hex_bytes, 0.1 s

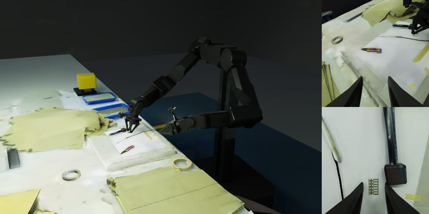R -192 774 1702, -28 94 -19, -58 0 82, 34. L 9 670 1459, -89 42 18, 29 20 94, 40. Camera 819, 0 34 94, 100 0 0

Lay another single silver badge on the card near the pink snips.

81A7F474A80A8127FBA7880080080080080080096C
